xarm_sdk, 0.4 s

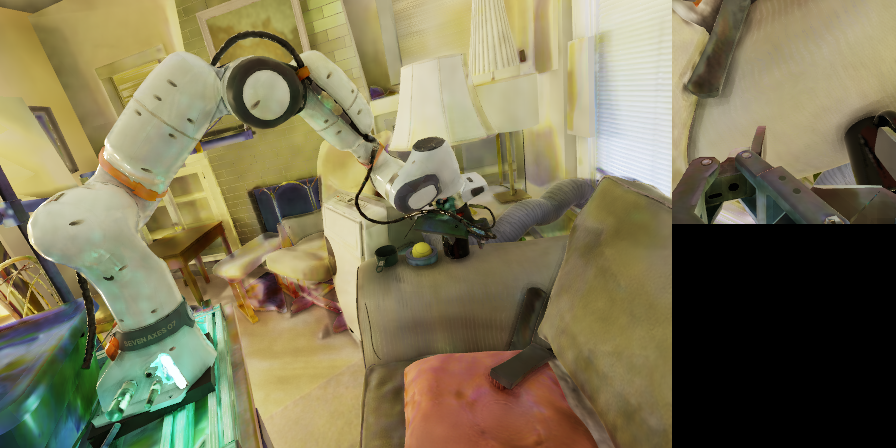R 753 36 358, 35 18 -92, -38 92 3, 81. Camera 190 -641 801, 28 90 -33, 90 -37 -24
arm.set_servo_cartesian([753.3, 36.4, 358.2, 178.0, 23.0, -158.5])
arm.set_gripper_position(775)

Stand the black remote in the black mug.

arm.set_servo_cartesian([724.8, -9.7, 339.8, 176.1, 25.9, -162.0])
arm.set_gripper_position(769)
